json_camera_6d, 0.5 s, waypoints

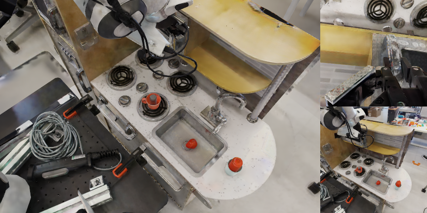R 38 -219 760, 27 13 96, -80 -52 29, 23. Camera 897, 0 -50 -87
{"arm": {"position": [0.038, -0.219, 0.760], "rotation": [-0.530, 0.847, 0.034, -0.805, -0.515, 0.295], "gripper": 0.023}}

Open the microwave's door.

{"arm": {"position": [0.007, -0.206, 0.750], "rotation": [-0.526, 0.850, 0.033, -0.807, -0.511, 0.296], "gripper": 0.000}}
